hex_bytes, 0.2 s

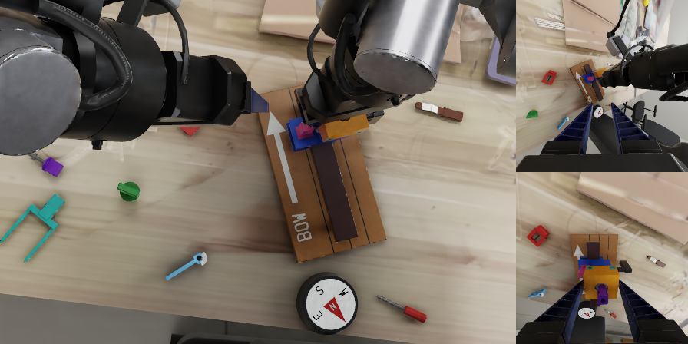R 192 736 195, 1 100 1, 96 -1 26, 64. L 56 581 161, 66 74 17, 75 -65 -12, 37. Camera 847, 12 98 16, 99 -12 0

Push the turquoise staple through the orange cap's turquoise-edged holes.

7FD7FE8048028008095E9800800800800800800A3C
